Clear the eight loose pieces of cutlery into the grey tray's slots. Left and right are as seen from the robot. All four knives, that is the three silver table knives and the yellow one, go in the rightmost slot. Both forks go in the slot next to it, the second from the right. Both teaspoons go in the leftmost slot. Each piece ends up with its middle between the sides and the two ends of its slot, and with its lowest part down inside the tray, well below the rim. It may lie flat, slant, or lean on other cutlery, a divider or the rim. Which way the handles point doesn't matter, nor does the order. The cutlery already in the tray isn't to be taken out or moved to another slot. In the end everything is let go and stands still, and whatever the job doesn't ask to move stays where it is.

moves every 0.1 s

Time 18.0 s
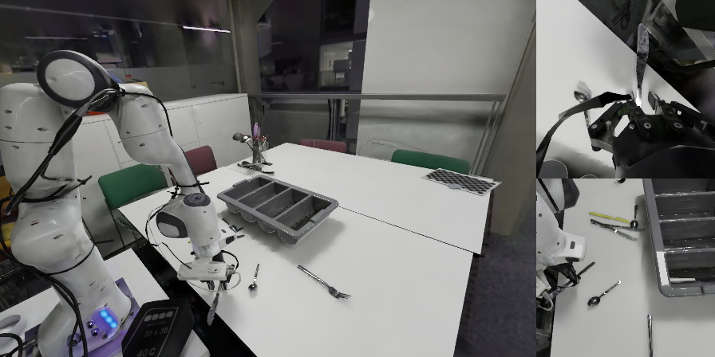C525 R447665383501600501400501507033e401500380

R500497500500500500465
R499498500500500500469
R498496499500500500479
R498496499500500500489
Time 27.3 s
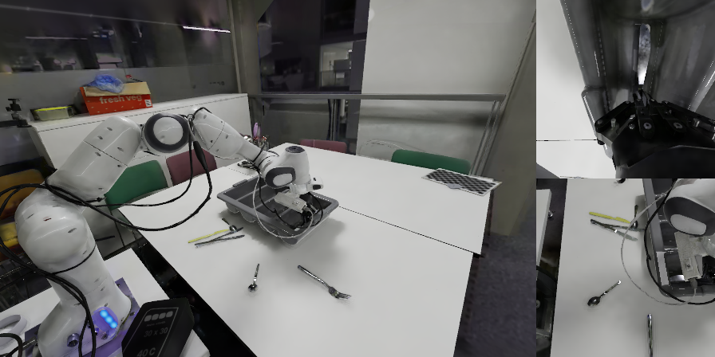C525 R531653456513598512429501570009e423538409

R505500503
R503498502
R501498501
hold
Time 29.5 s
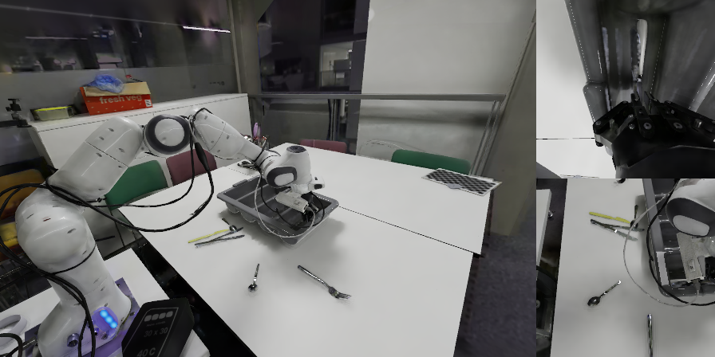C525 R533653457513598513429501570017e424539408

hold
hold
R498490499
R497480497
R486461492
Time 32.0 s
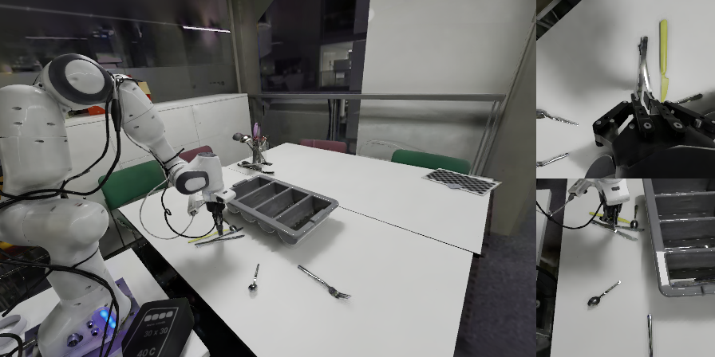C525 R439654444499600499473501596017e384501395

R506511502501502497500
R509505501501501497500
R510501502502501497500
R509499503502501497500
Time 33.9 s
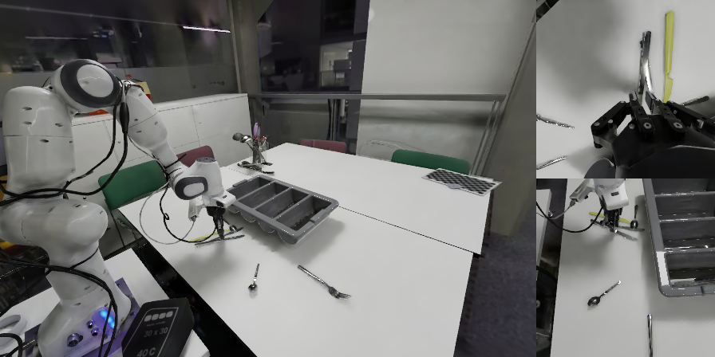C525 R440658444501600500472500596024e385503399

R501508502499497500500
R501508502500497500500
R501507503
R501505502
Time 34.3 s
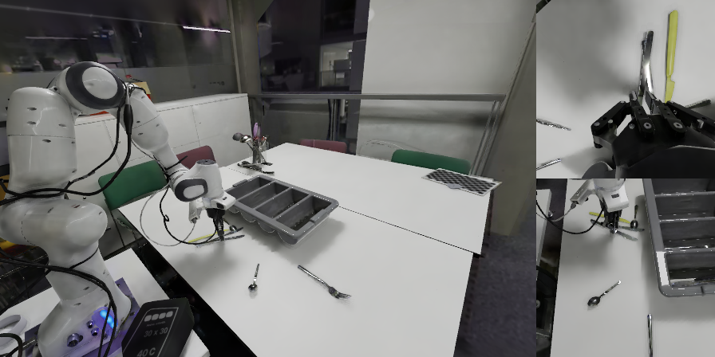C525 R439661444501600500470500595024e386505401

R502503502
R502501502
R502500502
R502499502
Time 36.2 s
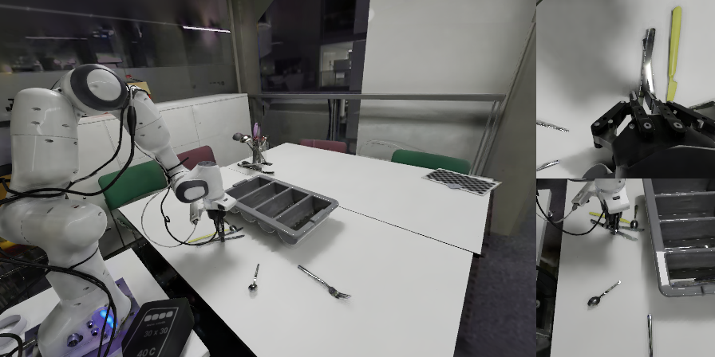C525 R440663444501600499470501595024e386506403

R501507501
R502505501
R503503501
R502501501
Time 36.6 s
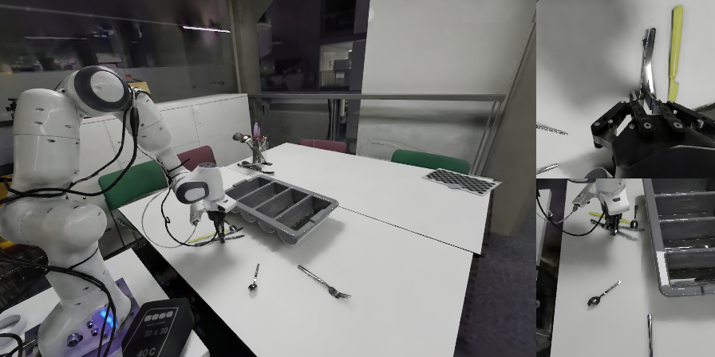C525 R439664444501600499470501595024e387507404

R502501501
hold
hold
hold
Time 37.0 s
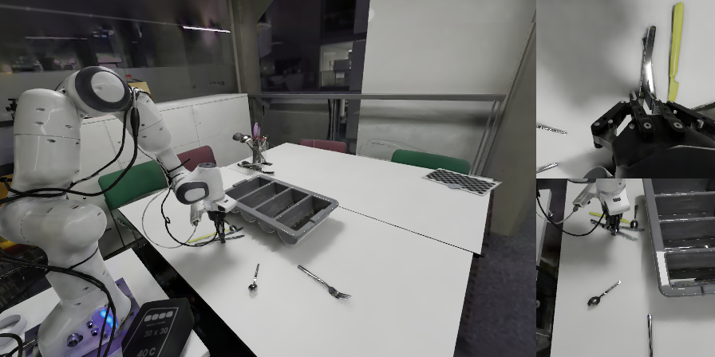C525 R440664444501600499470501595024e387507404

hold
hold
R500500499500500500476
R500500499500500500476
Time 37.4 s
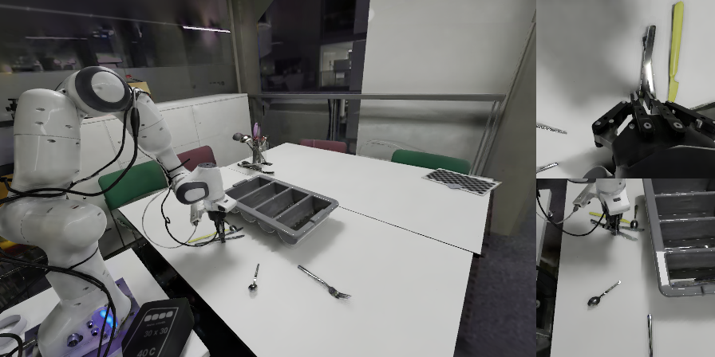C525 R440664445502600500470501595016e387507404

R500501499500500500480
R500501499500500500488
R500501499500500500488
R500500499500500500488
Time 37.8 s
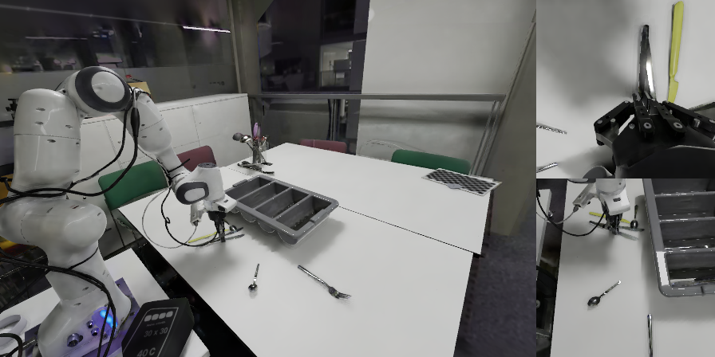C525 R440664445502600500470501595011e387507403

R499500499
R499500499
R499500498
R499500498
R499500499
R499500499
R499500499
R499500499
R500489498
R500478497
R502456495
R503436493500499500490
R502419491501499502490
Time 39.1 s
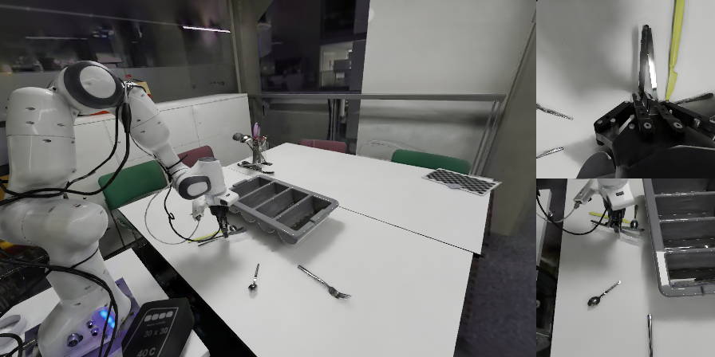C525 R445656445505600499467503594011e385503398

R501410489501498503490
R506405487502498503490
R512404486502497503490
R521406488503496502490
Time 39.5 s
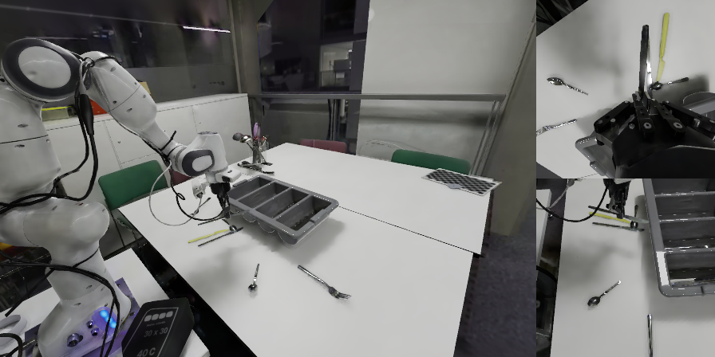C525 R451631444505600501462501592011e383494377

R531409491503495501490
R543415494502494499490
R552421496501492498490
R562431499500491497490
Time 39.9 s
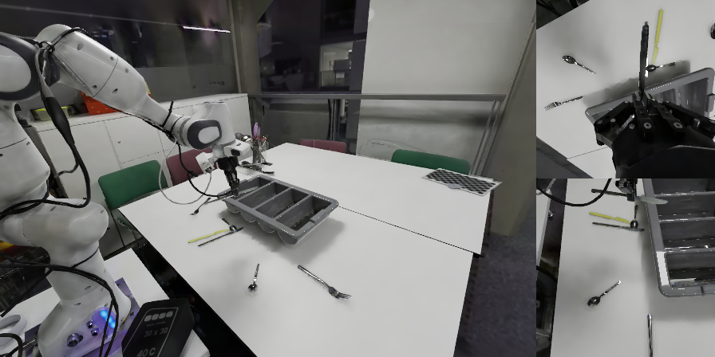C525 R461609444506600507457496590011e382492362

R569439501500490496490
R576452506499490496490
R582462510499490497490
R588480515498491496490
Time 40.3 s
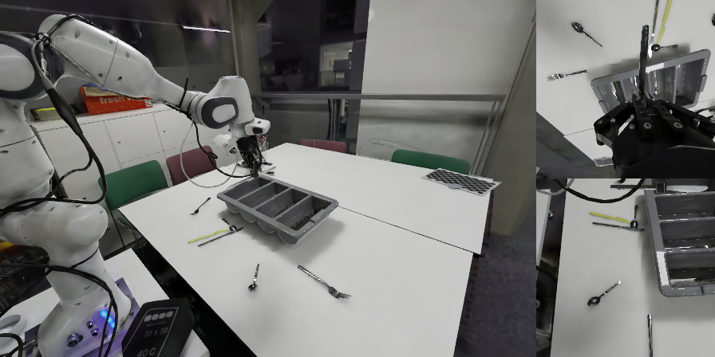C525 R482591445510598514448494585011e384492366

R593493519497490496490
R593514522496490495490
R591529524495490495490
R581549524495491496490
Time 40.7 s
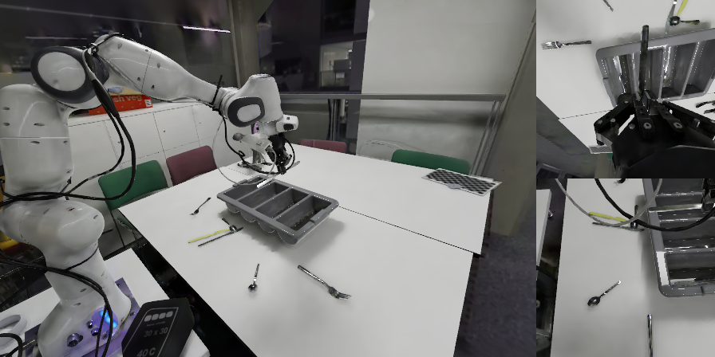C525 R511592450515597518439495579011e395502389

R572562524496491496490
R558573521498491497490
R550578519499492496490
R537579516500493496490
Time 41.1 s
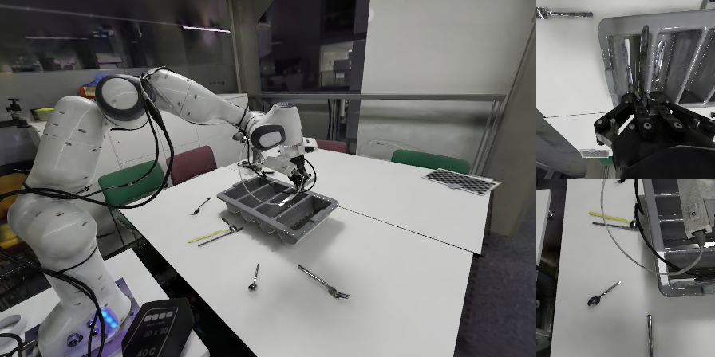C525 R525613453516597517433498575011e408515402

R528578514500494495490
R519569512501495496490
R513560511501496496490
R510545510501497497490
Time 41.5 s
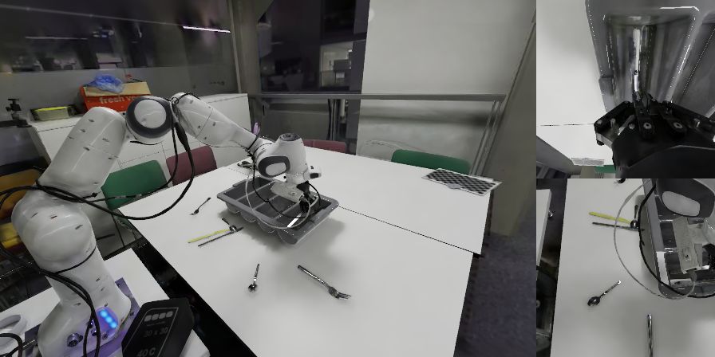C525 R530641454518597518430500571011e417529408

R509534509501498498490
R508522509
R507515509
R507509509
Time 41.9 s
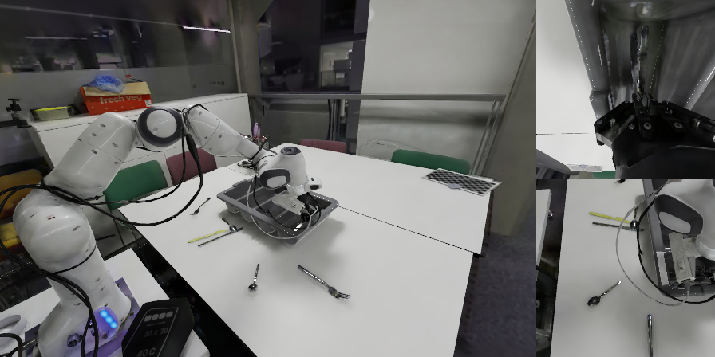C525 R531651455518597518429500571011e420535410

R506506509
R505501509
R505497508
R505495506
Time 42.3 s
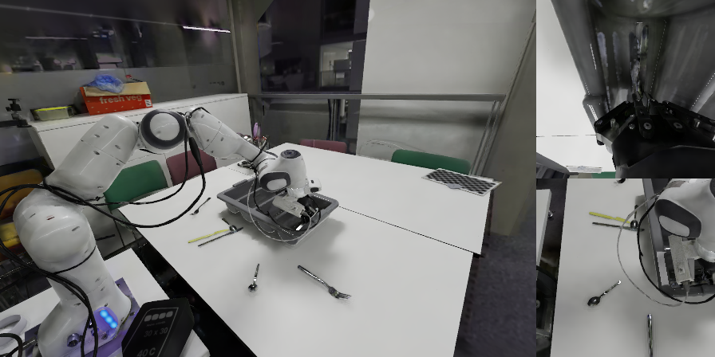C525 R531654456518597518429500571011e421537410

R505495505
R505495505
R505495505
R503496504
R501497503
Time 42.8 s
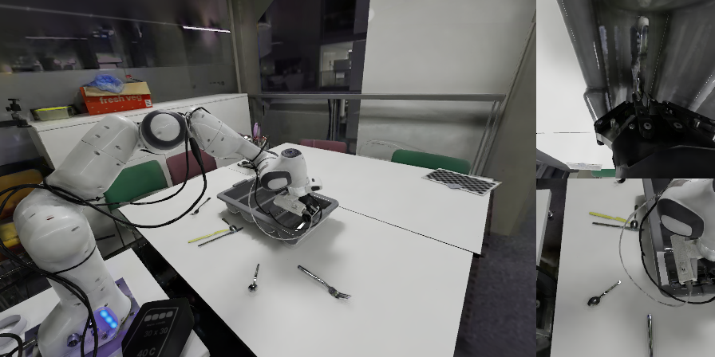C525 R532652456519596519429500570011e421537410

hold
hold
hold
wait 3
R499500499500500500514
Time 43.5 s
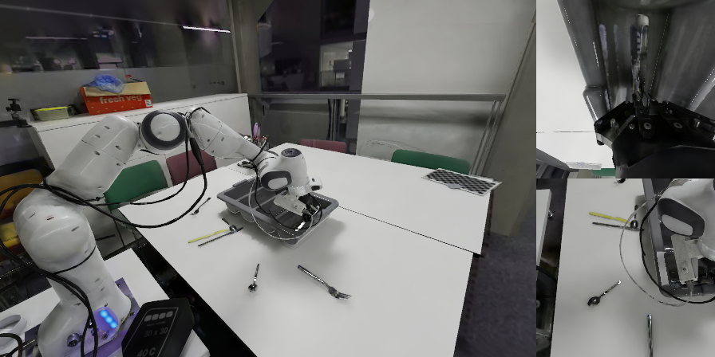C525 R533652457519596519429501570011e421537410

R499500499500500500508
R499500499500500500508
hold
hold
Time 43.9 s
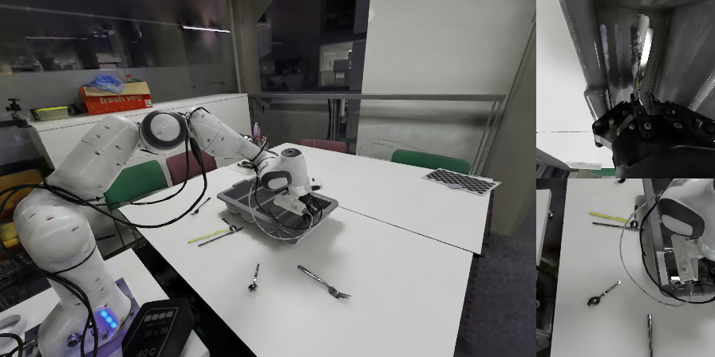C525 R533652457520596519429501570019e421537410

hold
hold
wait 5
R498488497500501501500
R497476496500502501500
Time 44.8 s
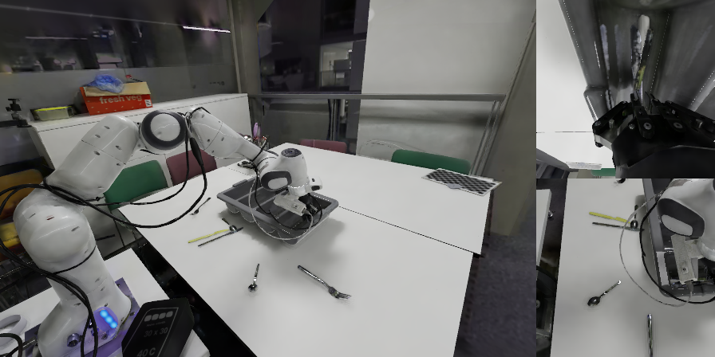C525 R533652457519596519429501570019e421537410

R492454484502512503500
R487436471503521505500
R481430451505534509500
R475432437507542511500
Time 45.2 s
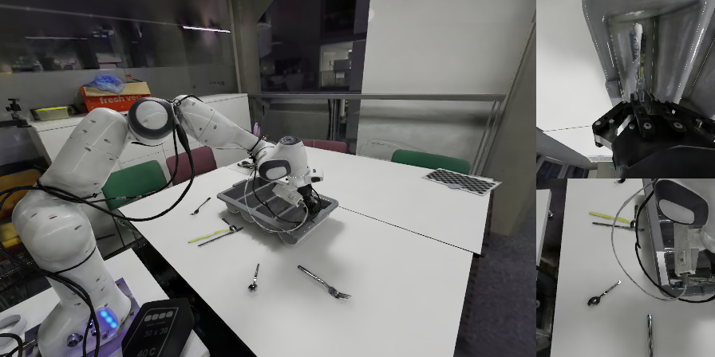C525 R534637450522596519444497583019e417528407

R474449426509548513500
R473466421510550514500
R476486422510551514500
R480500425510552514500
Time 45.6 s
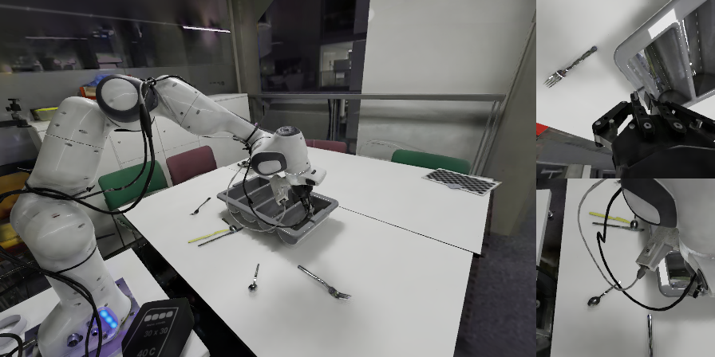C525 R530627427521596518489484598019e411516399

R486513429510552513500
R491521432510552513500
R496529436506550513500
R501534438502547514500
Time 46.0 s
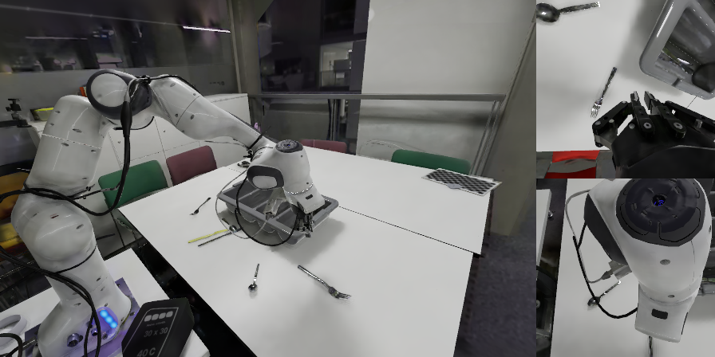C525 R527633406518597516539478590019e412515396

R505540443496542516500
R508546447492539517500
R512548456489530515500
R515548462488523513500
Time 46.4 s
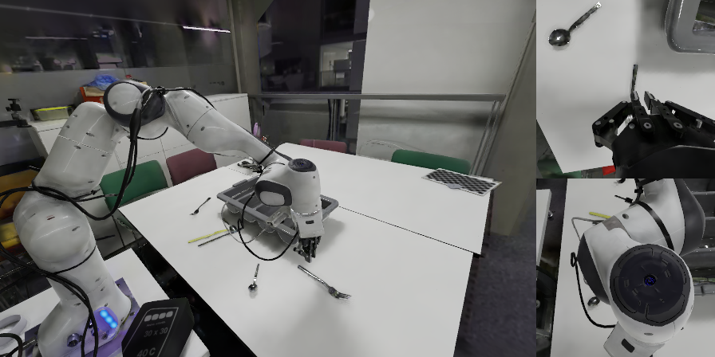C525 R526646390508599508569489571019e419522398

R515542472489514510500
R513535479491508507500
R511521488494505505500
R509510495496504503500
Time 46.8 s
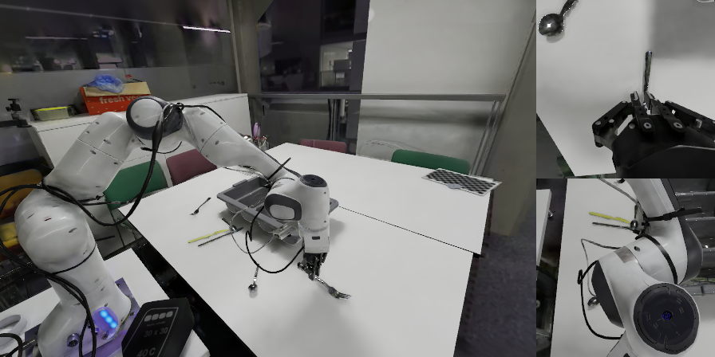C525 R527656384503600500574498567019e425531401

R508502500498503503500
R506497501499503502500
R505497501499503502500
R504497500499503503500
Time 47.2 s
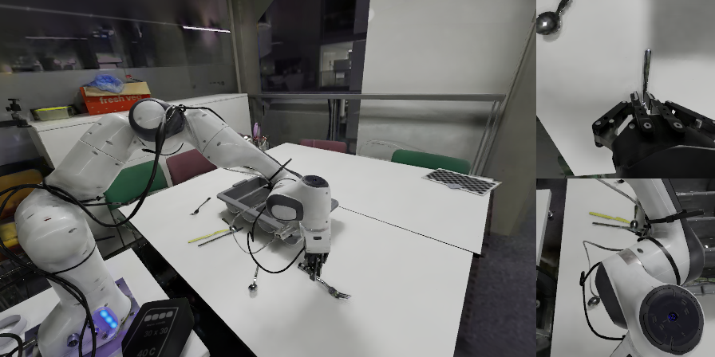C525 R528657384502600499575499566019e425533402

R504498499499503502500
R503499499
R502501499
R500502500
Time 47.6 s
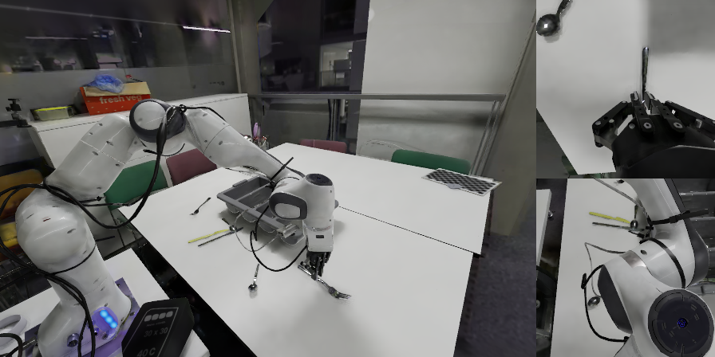C525 R529656383501600499577500564019e426533401

R499502501
hold
hold
hold
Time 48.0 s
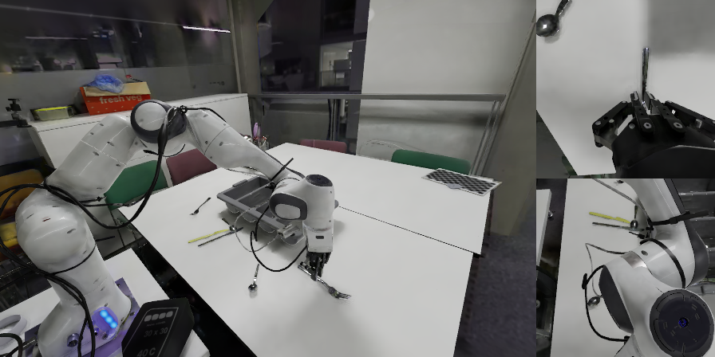C525 R529657384500600498577501564019e427534401

hold
R502501501500500500515
R504503502500501500515
R504504502500501500512
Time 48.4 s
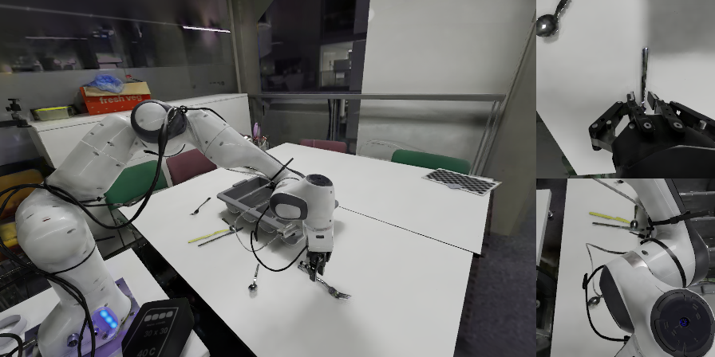C525 R530657384500600498577501564033e427534401

R504506502
R505508502
R504507501
R504508501
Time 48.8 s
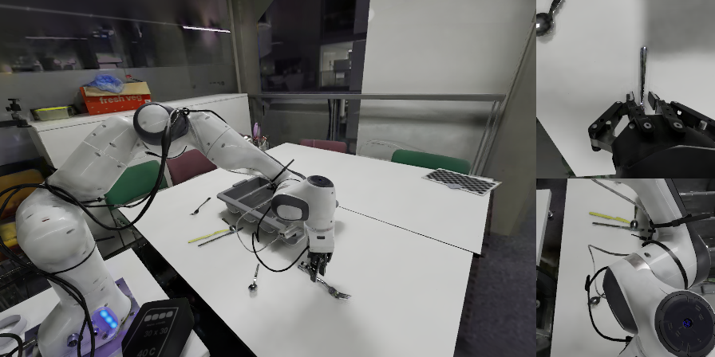C525 R530659384500600498577501564035e428535401

R503509501
R502507501
R502508501
R502509501
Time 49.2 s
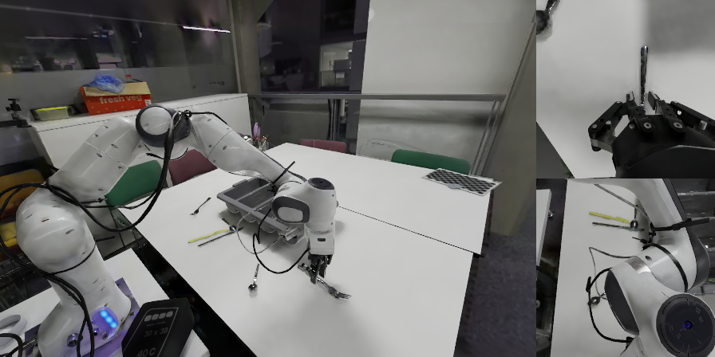C525 R530661384500600498577502564035e428537401

R502510501
R502512501
R503509501
R504506501
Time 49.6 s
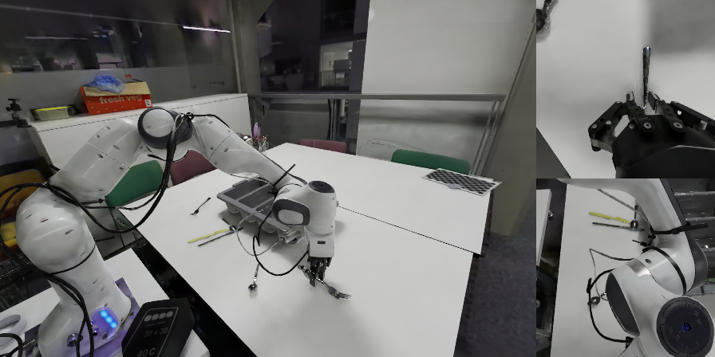C525 R530663384498600498577503564035e429538401

R505504501
R505502501
R505502501
R504502501
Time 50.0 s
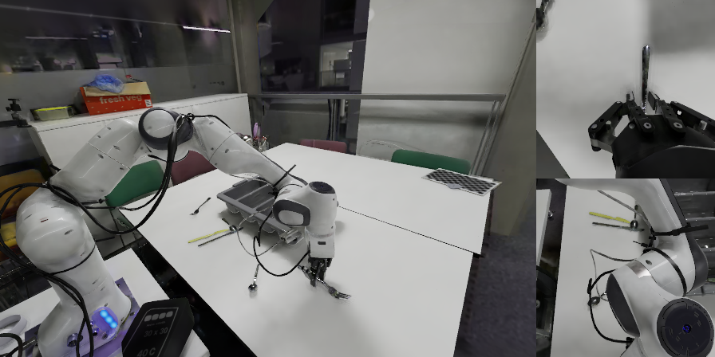C525 R530663384499600498577502564035e429538401

R503502501
R502502500
hold
hold
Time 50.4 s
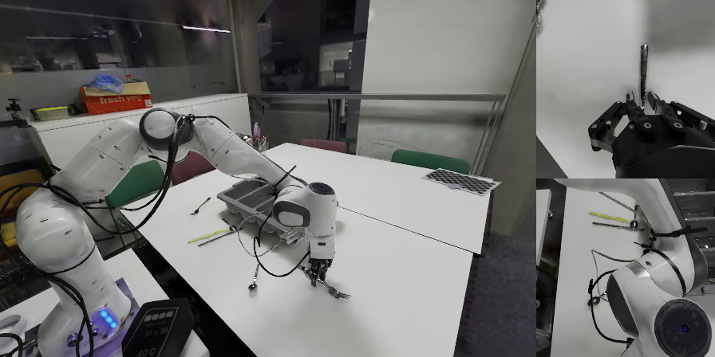C525 R531664385500600498578501563035e430539401

hold
hold
hold
R499499500500500500464
R499499500500500500464
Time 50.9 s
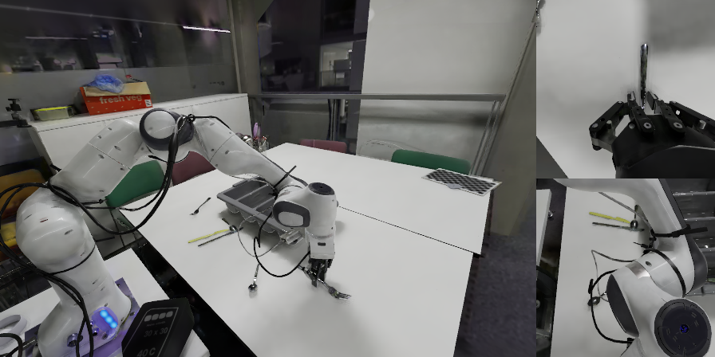C525 R531664385500600498578501563031e430539401

R499499500500500500469
R499499500500500500479
R499499500500500500489
R499499500500500500491
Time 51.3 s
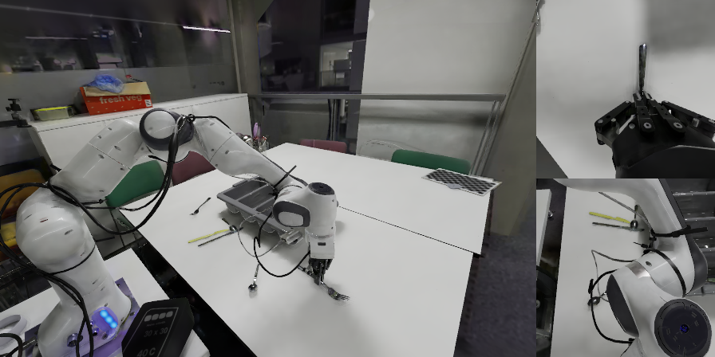C525 R531664385500600498578501563009e429539401

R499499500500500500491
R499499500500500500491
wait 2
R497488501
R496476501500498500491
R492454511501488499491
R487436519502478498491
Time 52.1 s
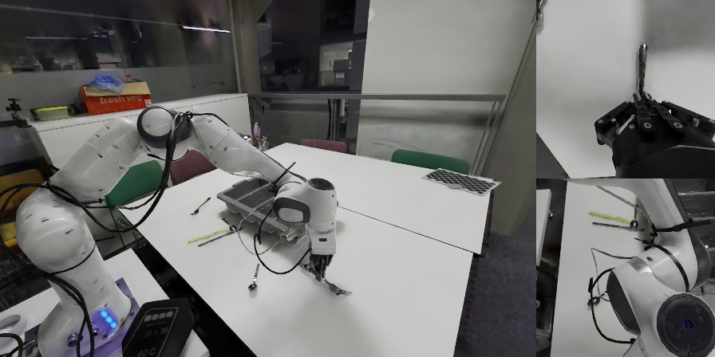C525 R533661385502600498576499565009e429537401

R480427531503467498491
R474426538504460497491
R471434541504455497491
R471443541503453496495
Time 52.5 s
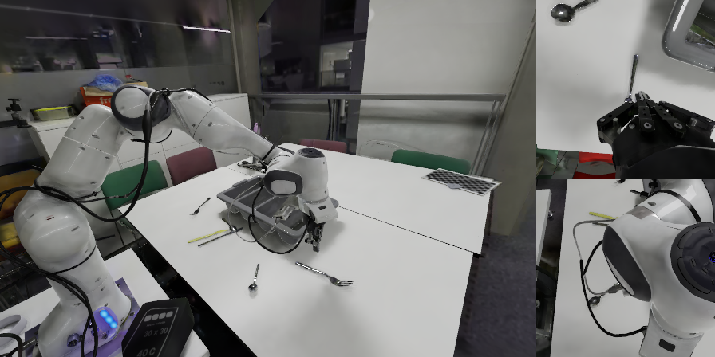C525 R531638398508600504542493590000e419522399

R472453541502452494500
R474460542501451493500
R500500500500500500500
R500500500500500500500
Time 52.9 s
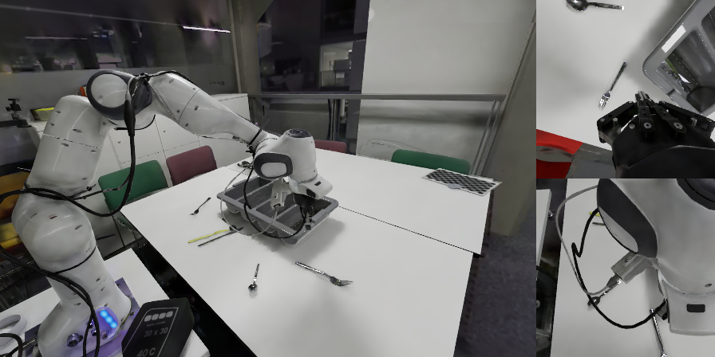C525 R527628410511599510509489599000e412514395

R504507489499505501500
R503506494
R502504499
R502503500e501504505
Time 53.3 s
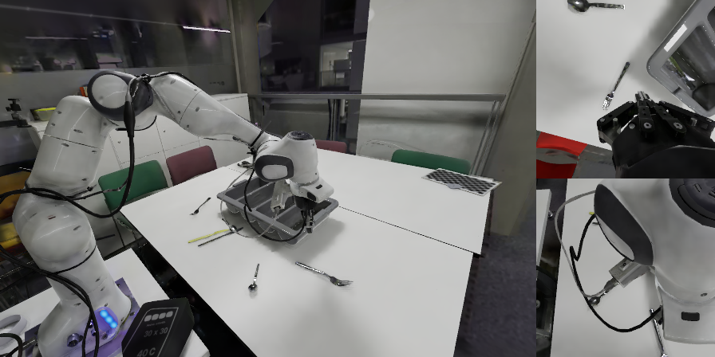C525 R527629407510599509513490599000e413514395

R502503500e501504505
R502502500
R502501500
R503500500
